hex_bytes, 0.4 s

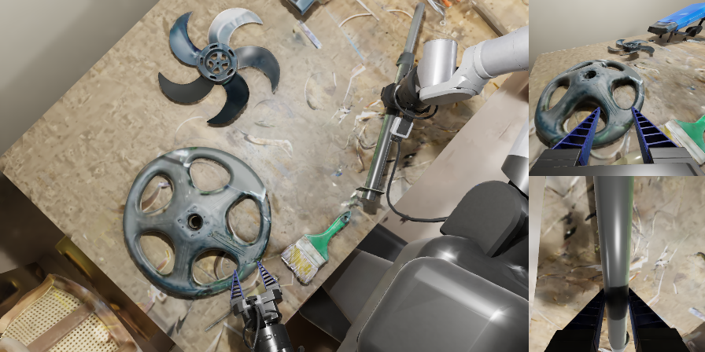R 353 1092 289, -2 100 -5, -96 0 29, 37. L -43 1040 -139, -31 41 86, 94 0 34, 60. Camera 1166, 0 100 9, 100 0 0

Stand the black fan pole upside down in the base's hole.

800800800800800800FFF80580F80B80280D7FB66F
